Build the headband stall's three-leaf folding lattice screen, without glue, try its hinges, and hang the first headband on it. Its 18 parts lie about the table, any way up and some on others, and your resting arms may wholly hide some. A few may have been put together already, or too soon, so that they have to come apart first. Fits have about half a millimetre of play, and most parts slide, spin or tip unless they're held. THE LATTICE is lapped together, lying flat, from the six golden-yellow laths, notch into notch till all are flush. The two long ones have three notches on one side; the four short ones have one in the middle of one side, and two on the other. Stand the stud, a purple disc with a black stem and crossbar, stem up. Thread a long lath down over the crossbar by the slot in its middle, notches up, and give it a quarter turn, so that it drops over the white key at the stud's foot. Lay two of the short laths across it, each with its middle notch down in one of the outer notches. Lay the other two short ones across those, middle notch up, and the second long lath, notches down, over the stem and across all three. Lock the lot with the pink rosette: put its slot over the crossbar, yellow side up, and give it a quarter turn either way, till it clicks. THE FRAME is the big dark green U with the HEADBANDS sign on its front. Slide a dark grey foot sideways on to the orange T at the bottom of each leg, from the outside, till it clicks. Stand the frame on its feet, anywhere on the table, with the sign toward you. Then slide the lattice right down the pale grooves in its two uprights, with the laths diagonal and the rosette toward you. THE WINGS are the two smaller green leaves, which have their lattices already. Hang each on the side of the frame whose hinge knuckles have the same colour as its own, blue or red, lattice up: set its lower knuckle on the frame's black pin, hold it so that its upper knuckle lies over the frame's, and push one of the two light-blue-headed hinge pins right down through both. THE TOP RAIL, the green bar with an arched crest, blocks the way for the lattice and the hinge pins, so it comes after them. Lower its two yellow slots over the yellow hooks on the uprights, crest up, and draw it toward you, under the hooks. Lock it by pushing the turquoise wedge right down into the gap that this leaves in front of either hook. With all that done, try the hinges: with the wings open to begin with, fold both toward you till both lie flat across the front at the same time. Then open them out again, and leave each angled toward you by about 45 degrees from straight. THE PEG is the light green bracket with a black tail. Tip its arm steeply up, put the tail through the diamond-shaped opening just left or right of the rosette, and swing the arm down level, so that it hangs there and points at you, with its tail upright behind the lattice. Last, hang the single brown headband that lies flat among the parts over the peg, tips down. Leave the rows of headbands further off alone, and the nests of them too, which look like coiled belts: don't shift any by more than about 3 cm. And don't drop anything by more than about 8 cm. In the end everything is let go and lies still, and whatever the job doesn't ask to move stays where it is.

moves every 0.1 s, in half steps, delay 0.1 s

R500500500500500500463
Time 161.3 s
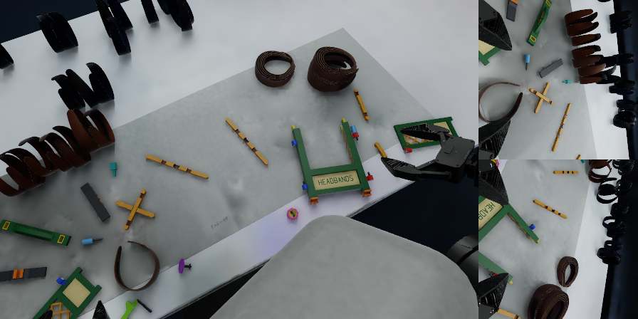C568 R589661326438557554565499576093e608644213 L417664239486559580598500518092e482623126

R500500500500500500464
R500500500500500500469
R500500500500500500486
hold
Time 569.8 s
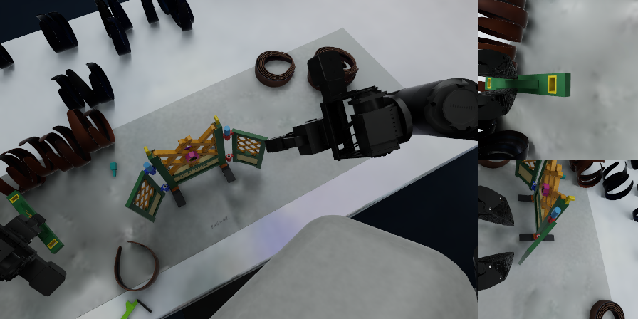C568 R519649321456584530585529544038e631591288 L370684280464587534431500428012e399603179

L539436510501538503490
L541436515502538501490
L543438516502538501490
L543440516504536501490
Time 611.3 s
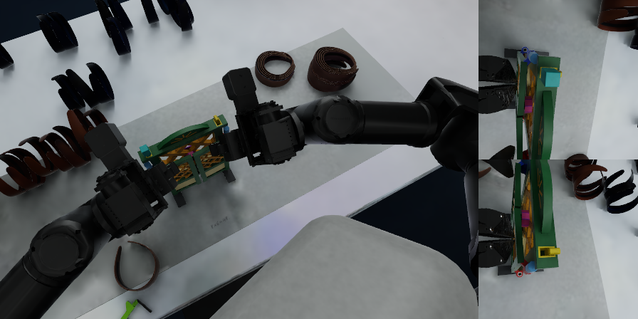C568 R484661323456585530585528544000e598613305 L458661309501585553585471544000e405616208

R493496519 L492496516e495482513
R491496514 L496496516e495480515
R491496512e493486508 L493500512
R490498509e495484509 L494502511
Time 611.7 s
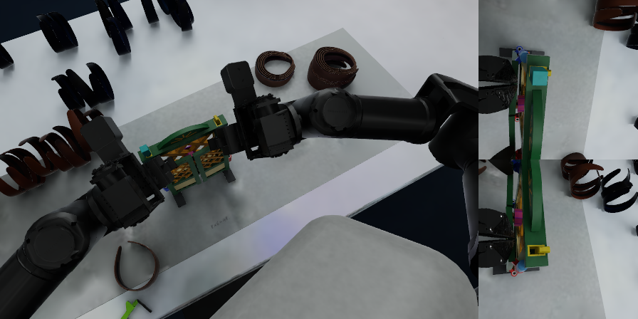C568 R483661326456585530585528544000e597612306 L456660312501584554585471544000e405613210

R494502511 L498502510
R497504509 L501504509
R494502506 L502504507
R494502504 L502504507e498488510
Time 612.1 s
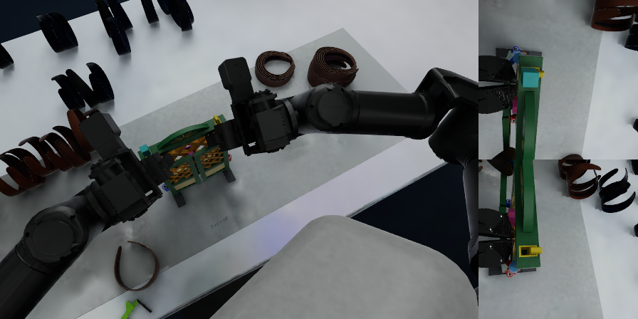C568 R482661328456585530585528544000e596610307 L455661314501584554585471545000e405613211

R494502504 L501502509e498486510
R494504504 L497502508
R494502504 L498502506
R497502503 L501502504
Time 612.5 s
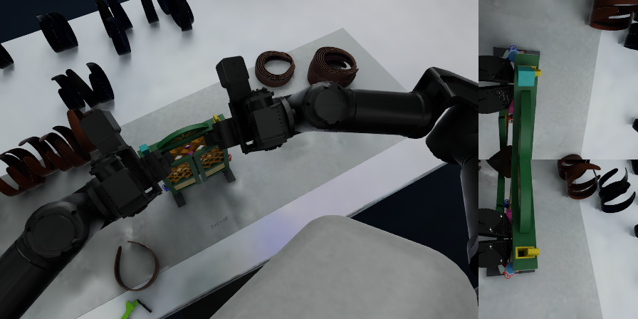C568 R481661329456585530585529544000e594610307 L455661315501584554585471545000e405611212

R497504503 L501504503
R495506502 L503506503
R496506501 L502506505
R496506501 L502508505
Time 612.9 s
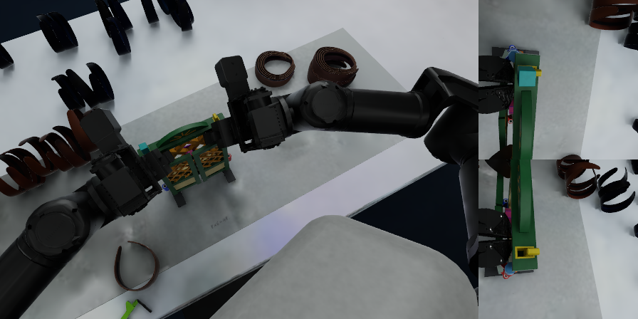C568 R480662330456585530585529544000e594610307 L455662316501584554585471544000e405611213

R496508501 L501508504
R497508501 L501508503e500492506
R498506499 L500506500e498490506
L498504499
